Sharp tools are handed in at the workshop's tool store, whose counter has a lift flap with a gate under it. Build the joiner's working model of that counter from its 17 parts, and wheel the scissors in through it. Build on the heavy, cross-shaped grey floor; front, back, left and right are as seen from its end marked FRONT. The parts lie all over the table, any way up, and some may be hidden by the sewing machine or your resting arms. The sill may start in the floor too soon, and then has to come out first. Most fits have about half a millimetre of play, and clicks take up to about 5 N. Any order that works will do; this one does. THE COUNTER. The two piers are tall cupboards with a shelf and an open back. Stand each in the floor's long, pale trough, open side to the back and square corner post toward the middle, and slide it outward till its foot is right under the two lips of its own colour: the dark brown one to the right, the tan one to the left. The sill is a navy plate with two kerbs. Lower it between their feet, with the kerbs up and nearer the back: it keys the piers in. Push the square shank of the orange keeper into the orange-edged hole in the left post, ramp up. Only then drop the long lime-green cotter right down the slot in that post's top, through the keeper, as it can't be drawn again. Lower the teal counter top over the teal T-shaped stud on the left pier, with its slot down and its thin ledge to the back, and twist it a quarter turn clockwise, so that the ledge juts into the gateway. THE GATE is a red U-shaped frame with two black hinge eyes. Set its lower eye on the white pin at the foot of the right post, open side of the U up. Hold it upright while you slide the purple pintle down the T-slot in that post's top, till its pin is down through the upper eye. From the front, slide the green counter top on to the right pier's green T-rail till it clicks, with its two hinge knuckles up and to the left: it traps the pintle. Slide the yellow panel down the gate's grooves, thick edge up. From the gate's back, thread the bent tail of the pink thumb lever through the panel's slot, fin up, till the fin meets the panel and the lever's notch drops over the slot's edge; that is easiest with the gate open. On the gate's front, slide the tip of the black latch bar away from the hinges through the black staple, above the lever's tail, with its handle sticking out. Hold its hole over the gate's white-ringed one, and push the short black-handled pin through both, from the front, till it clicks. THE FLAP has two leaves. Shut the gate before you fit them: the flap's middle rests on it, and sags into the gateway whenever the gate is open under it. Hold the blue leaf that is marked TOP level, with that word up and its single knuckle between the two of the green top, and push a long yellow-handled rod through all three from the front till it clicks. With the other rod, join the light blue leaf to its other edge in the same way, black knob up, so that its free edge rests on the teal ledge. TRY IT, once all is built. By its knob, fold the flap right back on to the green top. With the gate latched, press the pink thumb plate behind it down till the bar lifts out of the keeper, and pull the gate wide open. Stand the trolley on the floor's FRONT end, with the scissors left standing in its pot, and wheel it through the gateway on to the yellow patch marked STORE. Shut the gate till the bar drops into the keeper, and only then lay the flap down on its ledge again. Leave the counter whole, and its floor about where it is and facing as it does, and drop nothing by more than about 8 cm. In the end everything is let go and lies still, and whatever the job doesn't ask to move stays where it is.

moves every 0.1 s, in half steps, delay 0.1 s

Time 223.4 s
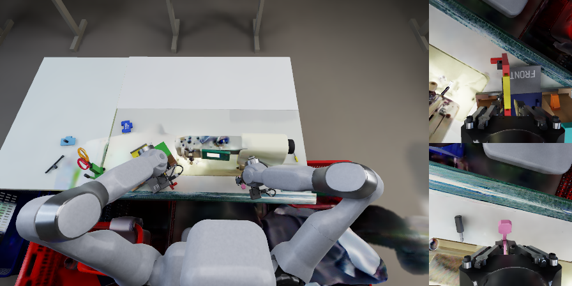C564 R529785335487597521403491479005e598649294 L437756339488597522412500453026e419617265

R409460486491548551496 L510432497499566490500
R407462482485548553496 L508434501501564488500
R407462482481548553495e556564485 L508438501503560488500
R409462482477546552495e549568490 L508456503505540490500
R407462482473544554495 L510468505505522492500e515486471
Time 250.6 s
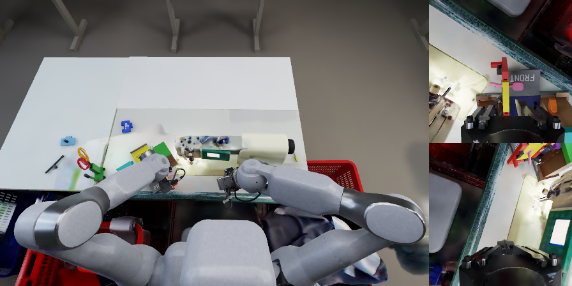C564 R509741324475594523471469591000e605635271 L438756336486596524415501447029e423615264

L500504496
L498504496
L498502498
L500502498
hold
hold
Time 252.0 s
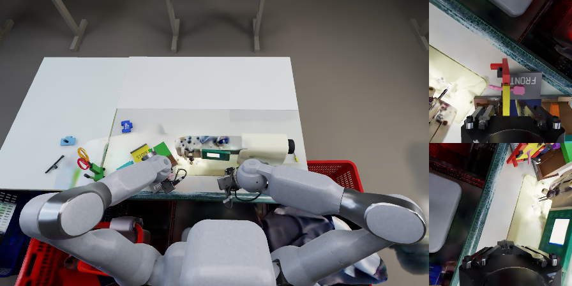C564 R509741324475594524471469591000e605635271 L438761336485596523417500444029e422617269

L500508504
L500502504
hold
hold
hold
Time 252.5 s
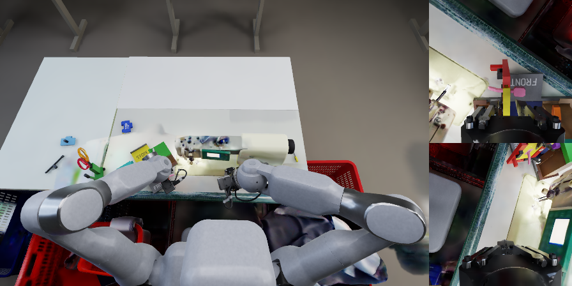C564 R509741324475594524471469591000e605635271 L438763336485596523417500444029e421618271

hold
L500500500500498500470
L500500500500498500470
L500500500500500500481
L500500500500500502489
L500500500500500502489
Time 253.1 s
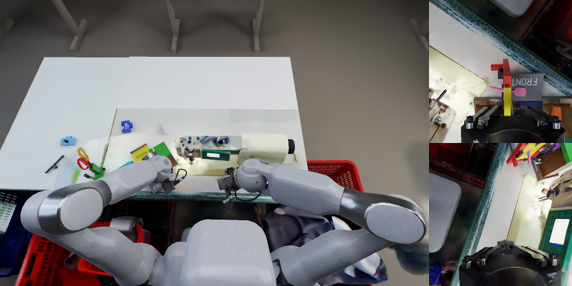C564 R509741324475594524471469591000e605635271 L438763337485596523417500444012e420618271

L500500500500500500489e494502501
Le490504499
L492500497500512500490
L486500495500526502490
L478500494502534500490
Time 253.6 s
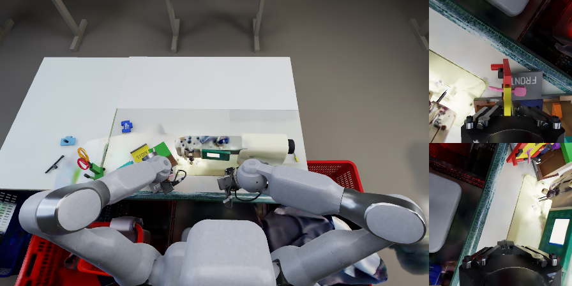C564 R509741324475594524471469591000e605635271 L438763336485596524413499450012e419619270

L476500496502538498490
L476500496500536498490
L476500498500534498490
L476500500500534498490
L478500502500534498490
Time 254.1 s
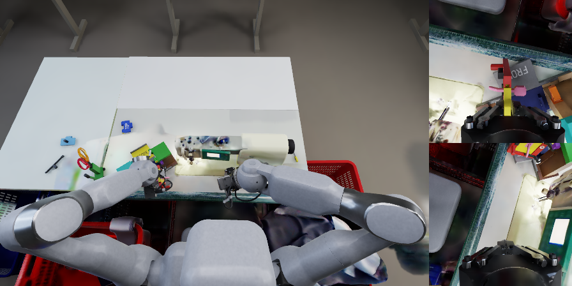C564 R509741324475594524471469591000e605635271 L432763336494596528402499483012e410620263

L478500504500532498490
L480500504500532498490
L479500506500532498490
L479500508500532498490
L481500508500530498490e479512490
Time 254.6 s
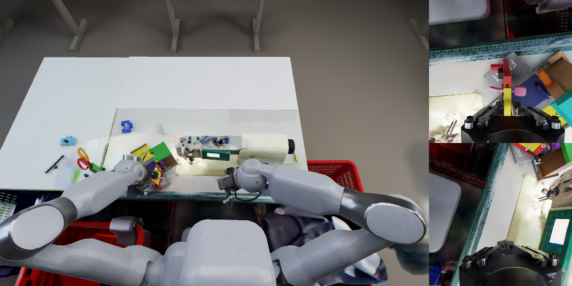C564 R509741324475594524471469591000e605635271 L427763337503596528401499515012e400624258

L483500511500530498490e490506495
L483500511500530500490
L483500511500530500490
L485500513500530498490
L485500515500530498490e509498517
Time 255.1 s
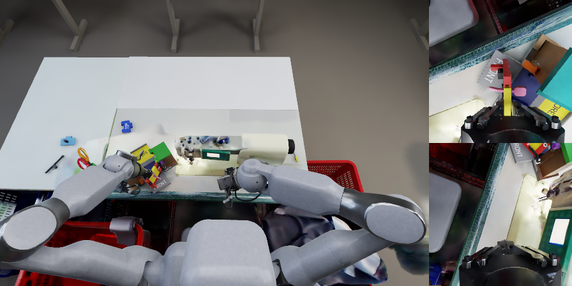C564 R509741324475594524471469591000e605635271 L422763340511596526410499544012e395627257

L484500519500534500490e520492526
L484500521500536500490
L488500519500530500490
L490500517500524500490
L497500512500514500490
